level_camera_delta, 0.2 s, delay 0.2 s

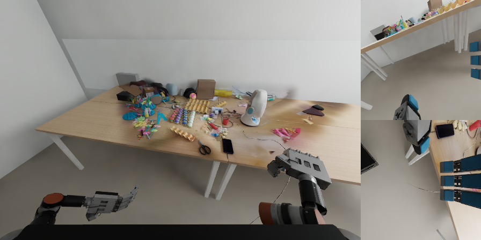R 464 518 300, 1 100 0, -94 0 -33, 42, tips -99 -62 138, -103 -117 138, -78 -135 135, -51 -150 132. L -432 822 333, -28 38 88, 96 5 28, 144, tips -104 36 147, -157 205 127, -127 221 126, -94 234 127. Base. Camera 729, 0 58 81, 100 0 0

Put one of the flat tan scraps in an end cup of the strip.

R500500500500500500501t499499500i500500500m500500500r500500500 L500500500500500500501t500500500i500500500m500500500r500500500 B520498520
